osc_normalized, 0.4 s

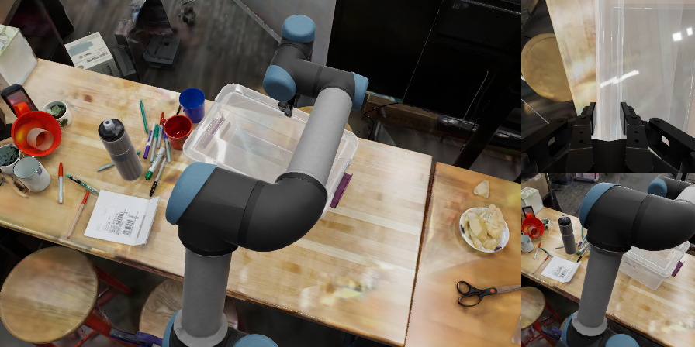R 669 83 213, -1 0 -100, -97 22 1, 27. Camera -116 -39 1270, 46 12 -88, 26 -97 0

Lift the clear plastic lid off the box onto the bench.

[-0.563, 0.161, 0.026, 0.000, -0.002, 0.097, 0.99]
